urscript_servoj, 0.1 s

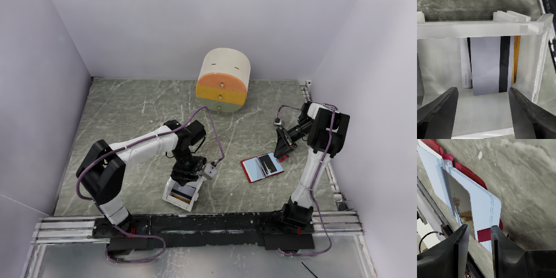R joints -19 136 94 -86 -38 -50, 290 -316 25, -25 74 -62, 19 -59 -78, 23. L joints -47 97 71 -66 26 66, 157 71 90, -34 -29 -89, -89 40 21, 47. Camera -175 35 938, 51 -5 -86, -3 -100 4
servoj([-0.3261, 2.3706, 1.6434, -1.5053, -0.6673, -0.8810]) # right
rq_move(190) # right
servoj([-0.8130, 1.6950, 1.2398, -1.1437, 0.4598, 1.1448]) # left
rq_move(125) # left

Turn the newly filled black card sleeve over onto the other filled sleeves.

servoj([-0.3159, 2.3435, 1.6318, -1.5138, -0.6856, -0.8675]) # right
rq_move(187) # right
rq_move(122) # left
